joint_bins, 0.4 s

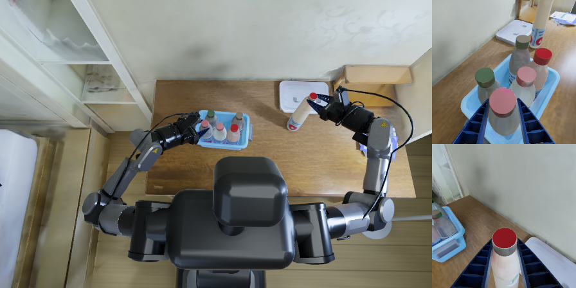R joints -16 -61 -14 -81 67 -64 28, 490 -342 298, 65 66 -39, 71 -70 -1, 32. L joints -12 49 -12 -124 -108 -49 -66, 400 93 224, 50 -71 -50, -82 -57 -1, 38. Camera -12 35 1261, 30 1 -95, 1 -100 0

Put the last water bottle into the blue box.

109 111 133 110 121 117 157 0 131 125 124 133 127 133 135 125
